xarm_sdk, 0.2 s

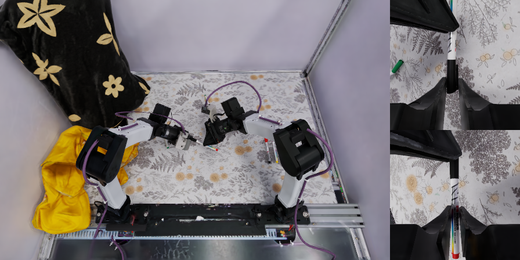R 288 -19 78, 2 79 -62, 77 -41 -49, 9. L 305 49 75, -4 -83 -55, -78 37 -50, 13. Camera -170 11 972, 50 2 -87, 0 -100 -2
right.set_servo_cartesian([288.3, -18.6, 78.5, -141.4, -37.7, 35.9])
right.set_gripper_position(96)
left.set_servo_cartesian([305.3, 49.1, 74.9, -137.7, -41.5, -146.5])
left.set_gripper_position(138)

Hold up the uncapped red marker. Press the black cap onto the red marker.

right.set_servo_cartesian([288.2, -18.6, 78.2, -141.3, -37.8, 35.9])
right.set_gripper_position(0)
left.set_servo_cartesian([305.3, 49.1, 74.9, -137.7, -41.5, -146.4])
left.set_gripper_position(0)
